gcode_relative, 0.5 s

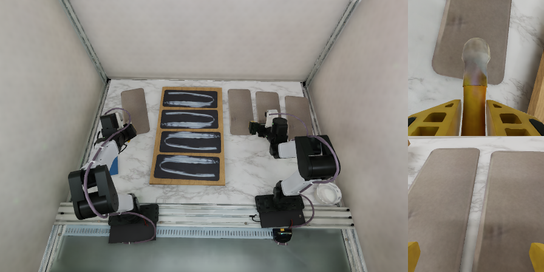R 375 -301 63, 87 6 -48, 3 -100 -7, 93. L 355 332 98, 67 -6 -74, 28 -90 33, 20. Camera -195 44 979, 49 -5 -87, -8 -100 1

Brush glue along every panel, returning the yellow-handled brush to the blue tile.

T2 G91 G1 X-72.1 Y74.4 Z-44.9 A17.2 B-7.8 C-3.9 S0.0
